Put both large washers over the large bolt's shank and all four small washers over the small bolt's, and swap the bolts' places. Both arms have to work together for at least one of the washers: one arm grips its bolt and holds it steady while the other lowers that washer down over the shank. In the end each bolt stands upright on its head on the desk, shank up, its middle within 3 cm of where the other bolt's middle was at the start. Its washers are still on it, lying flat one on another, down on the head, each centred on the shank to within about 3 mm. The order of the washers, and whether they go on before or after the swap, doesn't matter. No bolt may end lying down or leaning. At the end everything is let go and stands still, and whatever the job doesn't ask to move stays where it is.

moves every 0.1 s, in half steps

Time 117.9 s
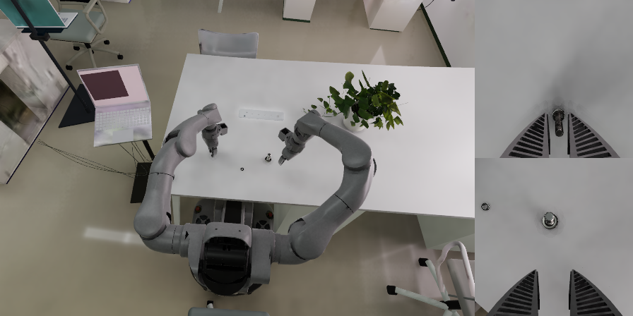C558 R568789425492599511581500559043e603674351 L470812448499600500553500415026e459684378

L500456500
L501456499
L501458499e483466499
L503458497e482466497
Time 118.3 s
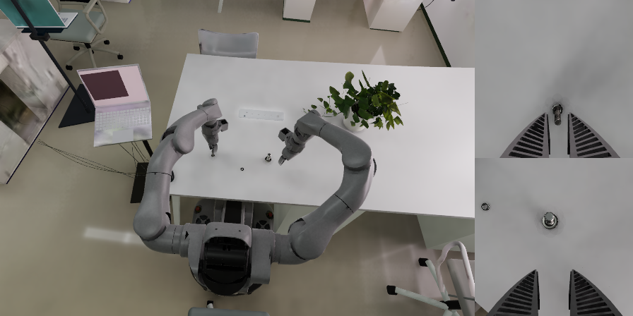C558 R568789425492599511581500559043e603674351 L471803448500600500553500415026e458678378

L499460496
L516470488500502500500
L537480481501504501500
L561488470500508500500
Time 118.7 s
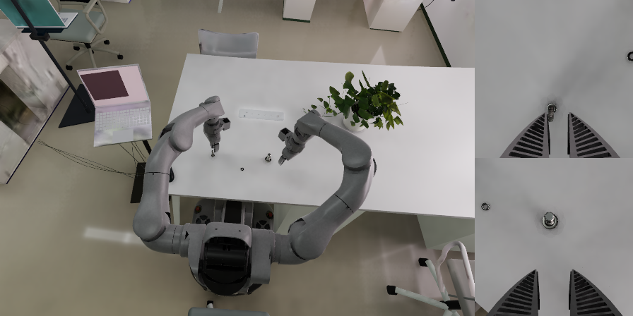C558 R568789425492599511581500559043e603674351 L475798446499600501552501414026e457673377

L576488462500510500500
L588498454500512500500
L592506450499512501500
L594532449499512501500
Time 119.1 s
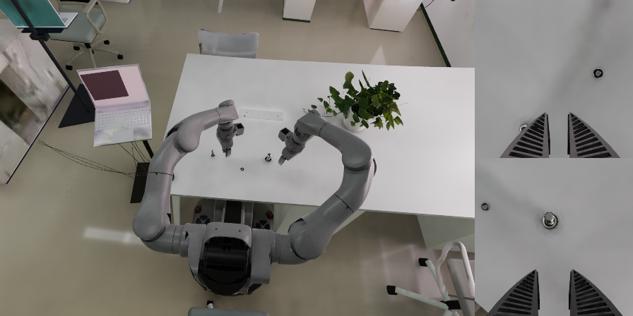C558 R568789425492599511581500559043e603674351 L492798438499600501545501410026e464672375

L594554452500512500500
L581562455497510500500
L569558460497508500500
L551548471500506500500e529540493
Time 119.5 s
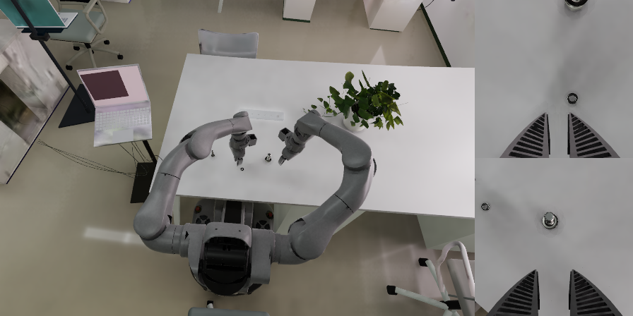C558 R568789425492599511581500559043e603674351 L507809431500600501539501408026e472679373

L538540477500506500500
L521530484
L518520487
L513514491
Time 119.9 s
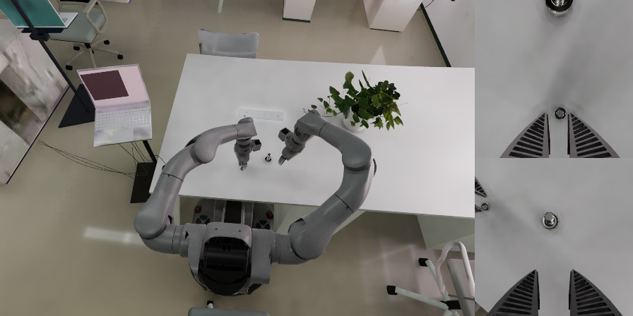C558 R568789425492599511581500559043e603674351 L512814428500600500537500407026e475683372

L509510495
L503506497
hold
hold
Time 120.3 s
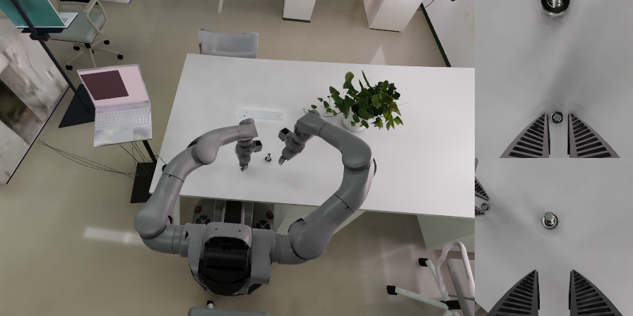C558 R568789425492599511581500559043e603674351 L513815427500600500537500407026e476685371

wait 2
L497506500
L497510500
L499512501
L499508501
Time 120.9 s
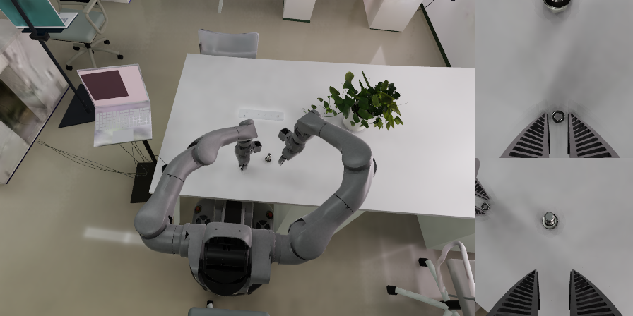C558 R568789425492599511581500559043e603674351 L512816428499600500537501407026e477686371

L503506500
L503504500
L503502500
L503502500
hold
L503504500
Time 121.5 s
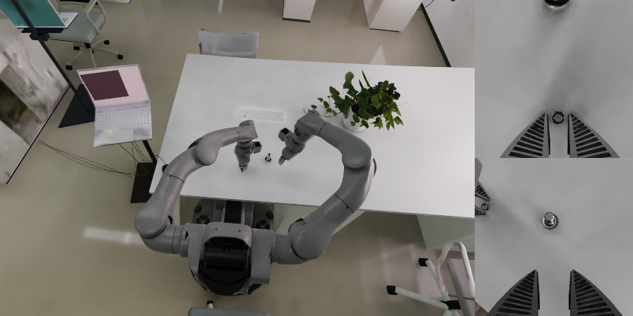C558 R568789425492599511581500559043e603674351 L513817427499600500537501407026e477686371

L503504500
L501504501
L501504501
L501504499500502500495
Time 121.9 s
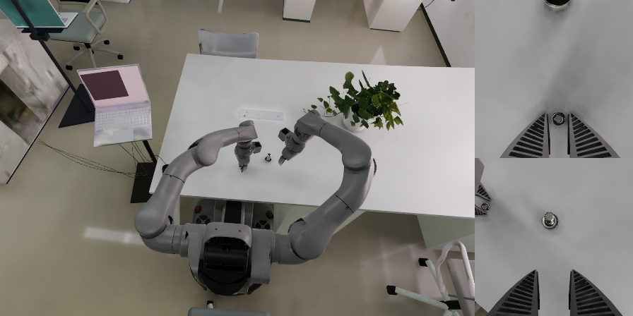C558 R568789425492599511581500559043e603674351 L513818428499600501537501407025e477687371

L501502499500502500495
L503502497500502500495
hold
hold
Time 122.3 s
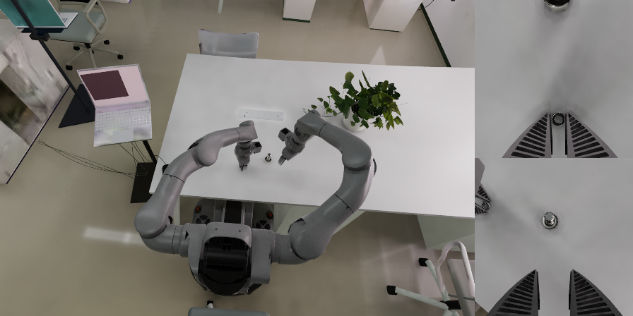C558 R568789425492599511581500559043e603674351 L513818428499600501537501407019e477687371

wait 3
L500502497
L500504497
L503504497500500500495
L503504497500500500495
L500500497500500500495e496508504
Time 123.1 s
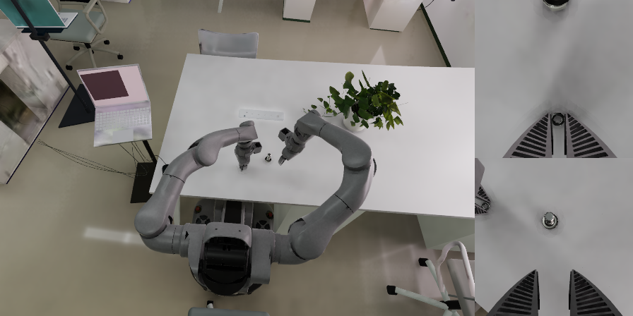C558 R568789425492599511581500559043e603674351 L513818428499600501536501407017e477687371

L500500497499500499495
L496502496497500500495
L497502497499500501508
hold
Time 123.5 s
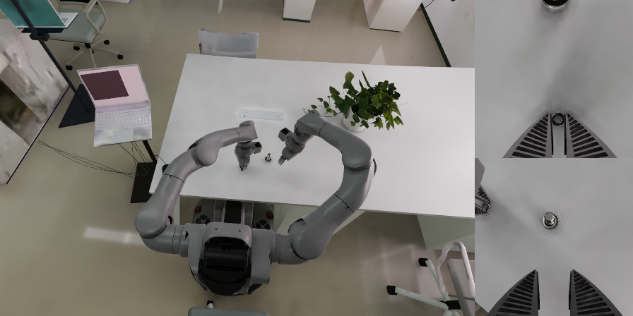C558 R568789425492599511581500559043e603674351 L513818428499600500536501407017e477687371

hold
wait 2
L493488501
L488476505
L477460510500496500500
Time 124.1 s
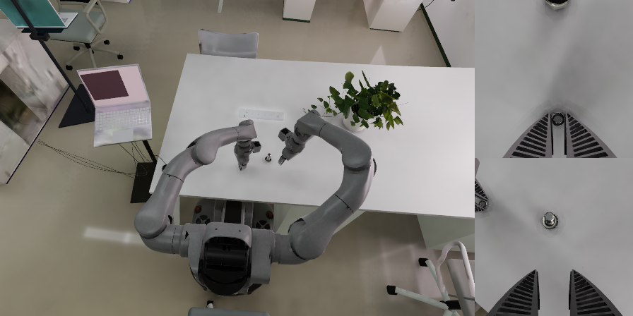C558 R568789425492599511581500559043e603674351 L511816428499600500536501407017e475685372

L472450514500494500500
L449440527500492500500
L433432533499490499500
L423430539500488500500
